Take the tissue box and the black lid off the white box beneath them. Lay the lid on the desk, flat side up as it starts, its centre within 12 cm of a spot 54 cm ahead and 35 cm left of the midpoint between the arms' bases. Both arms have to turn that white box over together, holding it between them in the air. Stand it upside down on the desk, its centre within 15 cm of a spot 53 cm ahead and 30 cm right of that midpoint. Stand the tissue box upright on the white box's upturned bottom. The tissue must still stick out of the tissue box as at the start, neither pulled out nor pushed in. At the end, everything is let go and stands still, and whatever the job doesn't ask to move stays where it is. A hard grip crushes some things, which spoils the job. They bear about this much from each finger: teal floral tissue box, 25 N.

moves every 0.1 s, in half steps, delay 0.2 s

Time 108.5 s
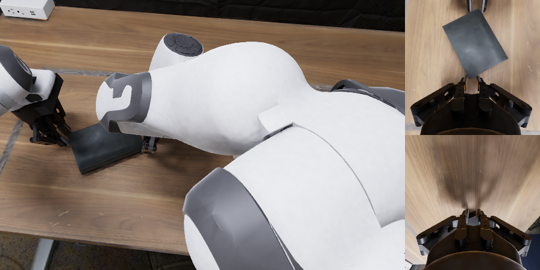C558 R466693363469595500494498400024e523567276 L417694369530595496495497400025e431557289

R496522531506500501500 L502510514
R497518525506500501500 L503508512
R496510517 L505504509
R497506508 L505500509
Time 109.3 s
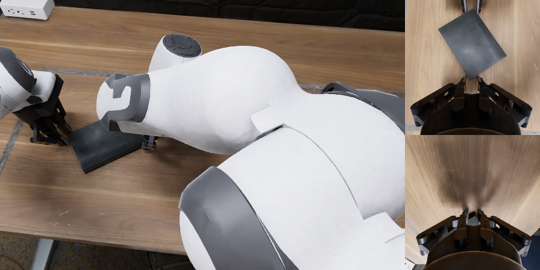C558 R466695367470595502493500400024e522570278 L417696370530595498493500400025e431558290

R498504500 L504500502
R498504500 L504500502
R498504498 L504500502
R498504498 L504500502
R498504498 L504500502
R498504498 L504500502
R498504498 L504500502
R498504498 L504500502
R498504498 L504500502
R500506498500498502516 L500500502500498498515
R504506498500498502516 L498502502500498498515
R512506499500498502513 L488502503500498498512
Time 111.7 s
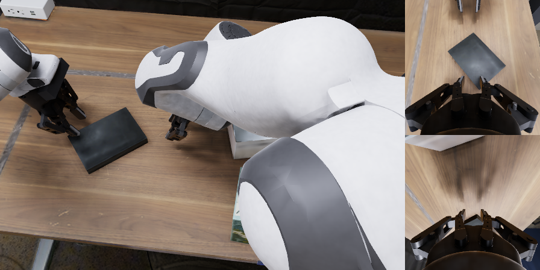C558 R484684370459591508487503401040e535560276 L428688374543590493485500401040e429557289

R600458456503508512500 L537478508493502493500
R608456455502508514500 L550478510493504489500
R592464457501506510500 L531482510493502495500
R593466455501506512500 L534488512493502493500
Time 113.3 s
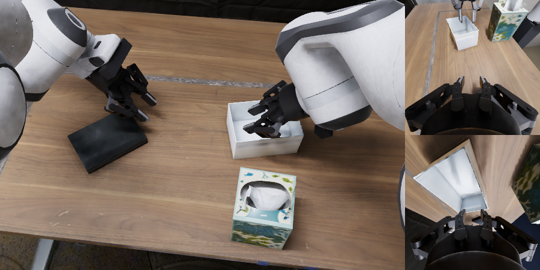C558 R531672366439576523470505405040e558548266 L473680380565573479469500405040e434564295

R583488454502506518500 L539502524491502495500
R591490453504508520500 L549500526491504493500
R574490457504506516500 L531504523494502497500
R578496457504506518500 L535504524492504497500
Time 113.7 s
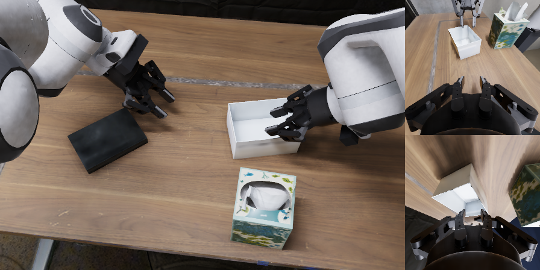C558 R542672365435572525467504406040e562548265 L482679381568569476466501406040e435567298

R578500459504506520500 L539504526491504495500
R580502461504506520500 L545504527491504493500
R570506464502506518500 L533506526492504497500
R563512469502506516500 L527510525494502499500
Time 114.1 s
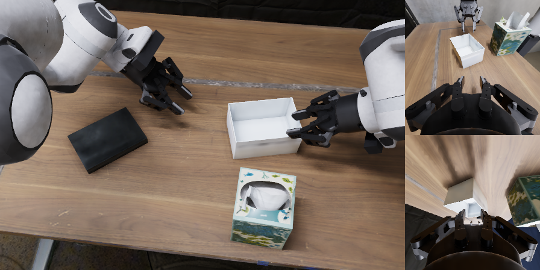C558 R553672363432567529464503407040e567548265 L492677383572563472462502407040e436572301

R549514474504506516500 L521510524494502501500
R540516479504504514500 L515508522494502501500
R534514480504504514500 L510508521492502503500
R530512482503502512500 L504508520492500503500
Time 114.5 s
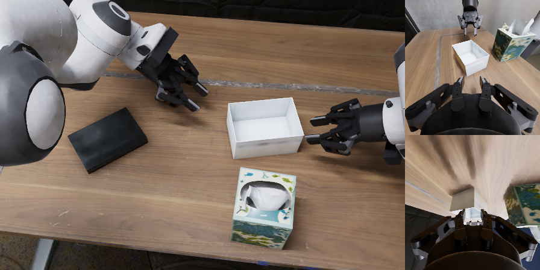C558 R561675361429563532460502408040e571550266 L501677384575559469460503408040e438576303

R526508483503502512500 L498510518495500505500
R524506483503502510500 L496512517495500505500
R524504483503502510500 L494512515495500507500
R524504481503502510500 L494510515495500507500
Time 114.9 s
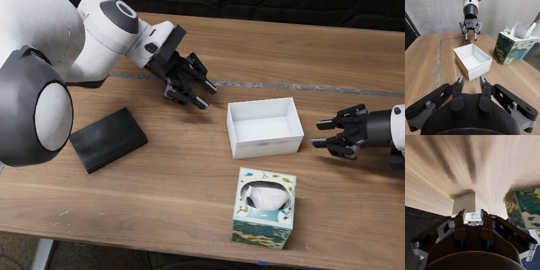C558 R565677360428561533459501409040e574552268 L505676385576556467458503409040e438579305

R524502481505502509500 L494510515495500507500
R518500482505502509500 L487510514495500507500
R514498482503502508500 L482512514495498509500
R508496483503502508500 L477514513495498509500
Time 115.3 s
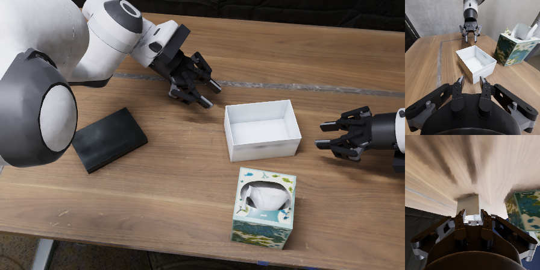C558 R567678360427560534459501409040e575553269 L507676386576555466457504410040e439581305

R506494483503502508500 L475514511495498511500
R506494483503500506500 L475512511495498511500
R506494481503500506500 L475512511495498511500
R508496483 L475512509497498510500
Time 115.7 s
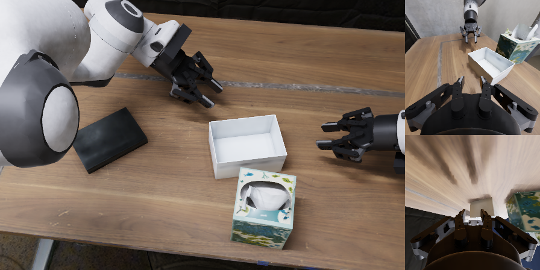C558 R567678360427559534458501409040e575553269 L508676386577555466458503409040e439582306

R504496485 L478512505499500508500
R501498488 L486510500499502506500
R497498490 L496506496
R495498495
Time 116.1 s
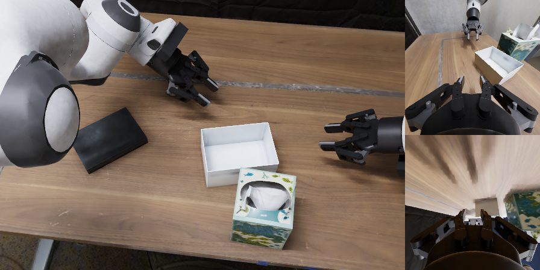C558 R569678359425557535458501409040e576553269 L504677388576556467459501409040e439582306

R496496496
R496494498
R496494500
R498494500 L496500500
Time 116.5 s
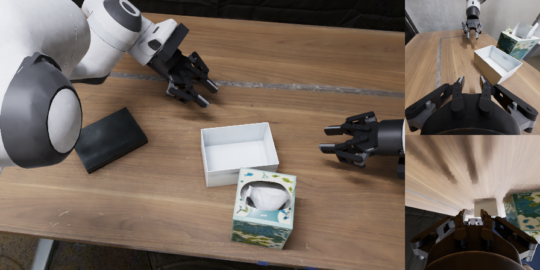C558 R569678358425557535458501409040e576553268 L505678387574557466458500409040e439583306

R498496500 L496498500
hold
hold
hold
